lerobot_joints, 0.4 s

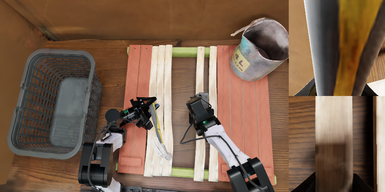R joints 27 105 62 -26 13 24, 376 -102 49, 43 -3 -90, -2 -100 3, 35. L joints -1 108 35 71 61 61, 383 94 169, 47 -88 -1, -46 -23 -86, 38. Camera 156 7 1128, 26 13 -96, 4 -99 -13
{"right_j1.pos": 26.9, "right_j2.pos": 104.8, "right_j3.pos": 62.0, "right_j4.pos": -26.5, "right_j5.pos": 12.6, "right_j6.pos": 24.1, "right_grip.pos": 35, "left_j1.pos": -0.5, "left_j2.pos": 108.0, "left_j3.pos": 35.2, "left_j4.pos": 70.9, "left_j5.pos": 61.2, "left_j6.pos": 60.8, "left_grip.pos": 37}

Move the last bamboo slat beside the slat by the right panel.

{"right_j1.pos": 26.0, "right_j2.pos": 102.9, "right_j3.pos": 62.8, "right_j4.pos": -27.0, "right_j5.pos": 12.2, "right_j6.pos": 24.0, "right_grip.pos": 0, "left_j1.pos": -0.5, "left_j2.pos": 108.0, "left_j3.pos": 35.2, "left_j4.pos": 70.9, "left_j5.pos": 61.2, "left_j6.pos": 60.8, "left_grip.pos": 0}
